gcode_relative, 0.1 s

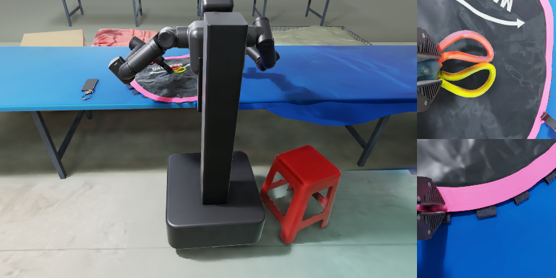R 561 -164 24, 43 2 -90, 5 -100 0, 10. L 436 258 94, 43 -50 -75, -76 -65 -1, 31. Camera -1329 154 894, 78 -8 -62, -8 -100 3

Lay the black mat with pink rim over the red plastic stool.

T1 G91 G1 X-0.6 Y-10.4 Z5.9 A0.0 B0.1 C0.1 S0.0
T2 G91 G1 X0.0 Y0.0 Z0.0 A0.0 B0.0 C0.0 S0.0
